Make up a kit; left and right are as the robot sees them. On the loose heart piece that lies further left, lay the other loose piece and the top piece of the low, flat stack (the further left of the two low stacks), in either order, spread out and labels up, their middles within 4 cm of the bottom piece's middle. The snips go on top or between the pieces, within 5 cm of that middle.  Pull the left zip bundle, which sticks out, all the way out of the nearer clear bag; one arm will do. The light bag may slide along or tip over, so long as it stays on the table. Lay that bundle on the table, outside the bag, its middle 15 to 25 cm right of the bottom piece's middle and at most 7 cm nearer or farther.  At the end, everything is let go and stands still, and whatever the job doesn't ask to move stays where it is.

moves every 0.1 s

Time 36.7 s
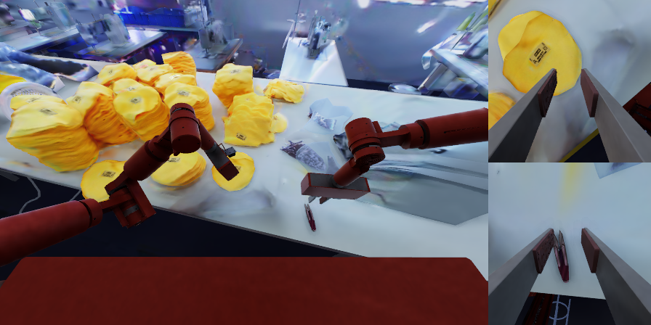C551 R566642318501599515600500490033e625535307 L488625339527595518555500417029e420595303 E500551

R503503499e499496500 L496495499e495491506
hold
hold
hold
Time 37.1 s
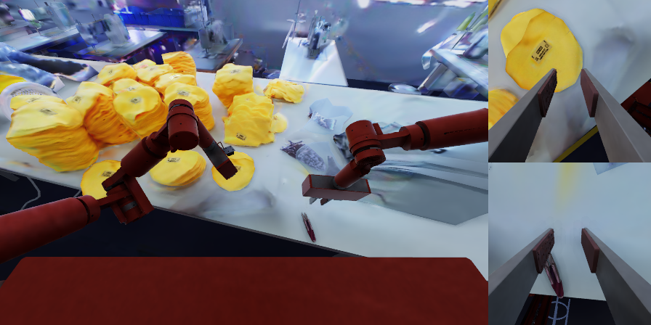C551 R567643318501599515600500490033e625534307 L487624339526595518556500417029e419593304 E500551

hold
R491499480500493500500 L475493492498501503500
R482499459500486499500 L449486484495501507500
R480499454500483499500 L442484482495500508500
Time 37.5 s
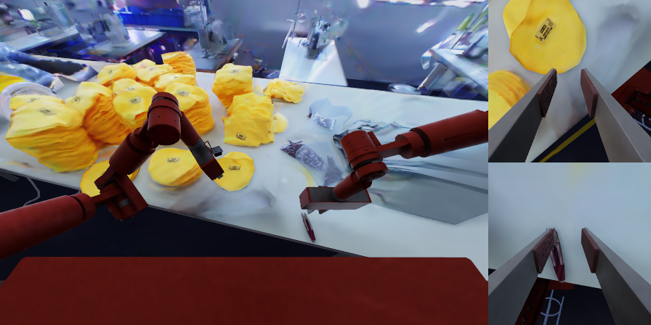C551 R561643306499599515600500503033e619533308 L473621334520597513555500416029e413591306 E500551

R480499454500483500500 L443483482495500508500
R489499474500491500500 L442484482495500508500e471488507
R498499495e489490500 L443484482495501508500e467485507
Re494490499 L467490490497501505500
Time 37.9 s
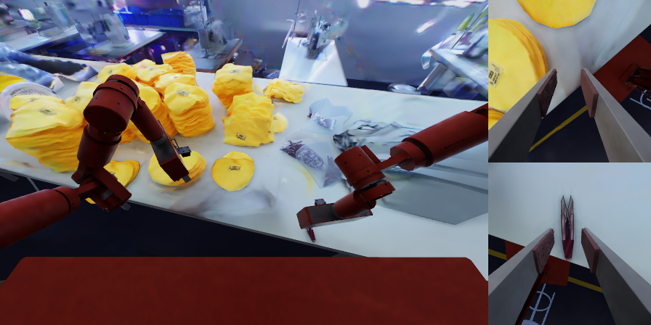C551 R557642297498599515599500515034e611531310 L450614327509599506554500416029e402588308 E500551

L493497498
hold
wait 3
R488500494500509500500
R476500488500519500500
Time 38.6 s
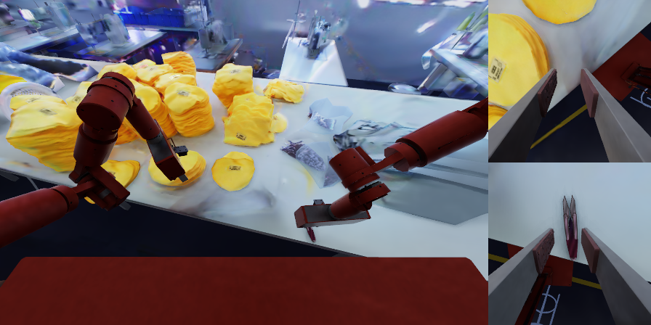C551 R556642297499599516600500508034e608531311 L449614327508600506554500416029e401587308 E500551

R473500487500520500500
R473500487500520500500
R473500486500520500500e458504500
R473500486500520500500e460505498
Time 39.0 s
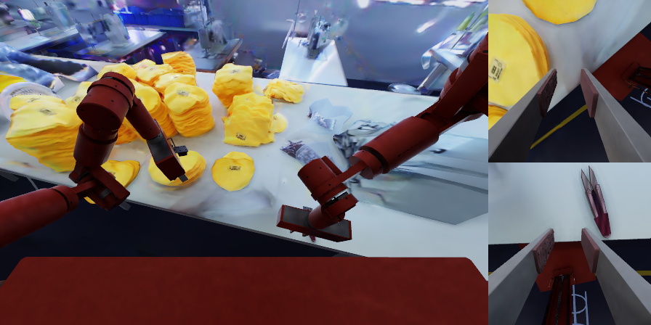C551 R542642290504599515596500471034e588535312 L449614327508600506554500416029e401587308 E500551

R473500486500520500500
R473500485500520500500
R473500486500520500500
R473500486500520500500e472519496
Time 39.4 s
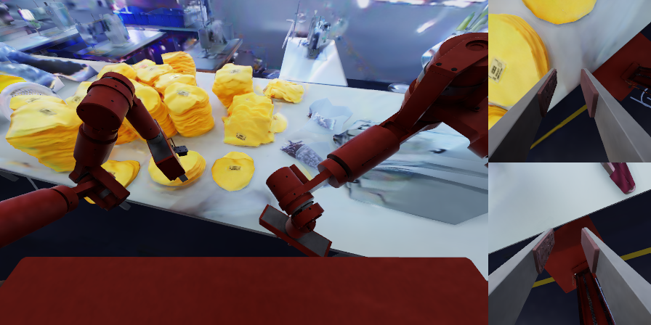C551 R531643285509599513581501442034e575538310 L449614327508600506554500416029e401587308 E500551

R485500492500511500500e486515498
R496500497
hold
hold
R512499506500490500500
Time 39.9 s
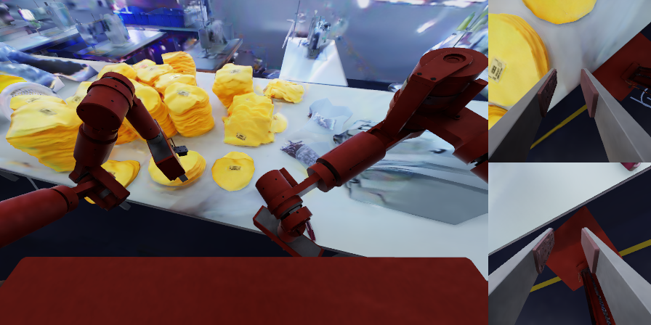C551 R529643283508599512580501440034e573541310 L449614327508600506554500416029e401587308 E500551

R524499512500481500500
R527500514500480500500
R527499514500480500500e537498506
R527499514500480500500e538497504
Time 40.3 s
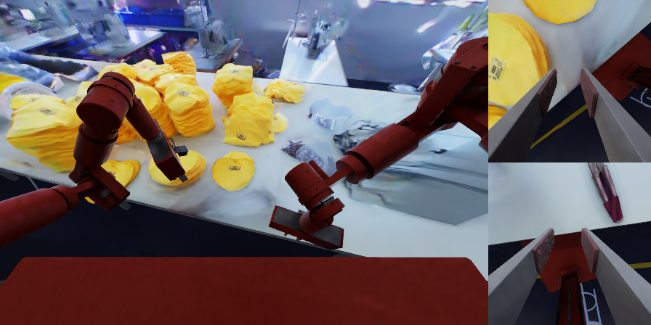C551 R540642289505599514595500468034e587539313 L449614327508600506554500416029e401587308 E500551

R527500514500480500500
R527499514500480500500
R527499514500480500500
R527499514500480500500
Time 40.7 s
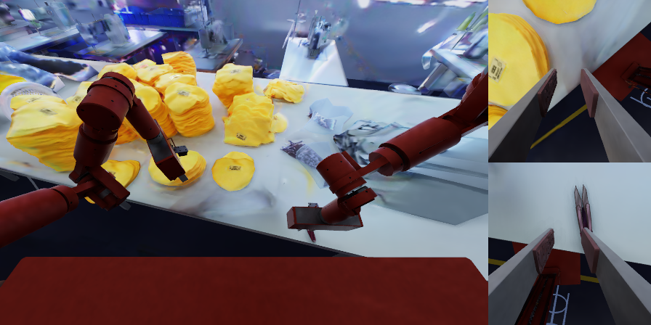C551 R551642294500599515600500497034e602536312 L449614327508600506554500416029e401587308 E500551

R527499514500480500500e539483490
R515499508500489500500e520487493
R504499503
hold
